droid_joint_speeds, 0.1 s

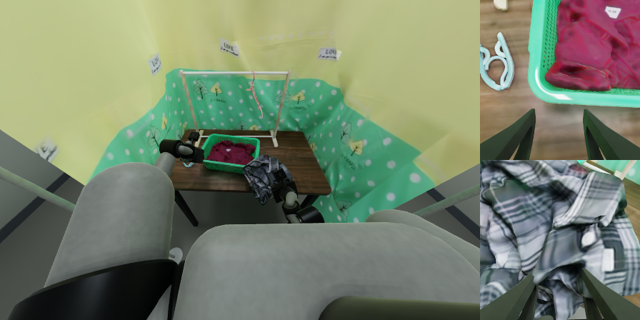R joints 41 32 -14 -149 -14 37 -1, 424 -115 129, 86 18 -48, 33 -91 26, 39. L joints -3 34 2 -116 38 68 4, 568 269 160, 61 -9 -79, -16 -99 0, 44. Torso joints 681. Base. Camera 63 58 661, 69 -1 -72, -1 -100 0

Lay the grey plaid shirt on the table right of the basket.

[-0.37, 0.55, -0.05, 0.00, 0.61, 0.07, 0.49, 1.00, 0.00, 0.00, 0.00, 0.00, 0.00, 0.00, 0.00, 0.50, 0.000, 0.000, 0.000, 0.00]
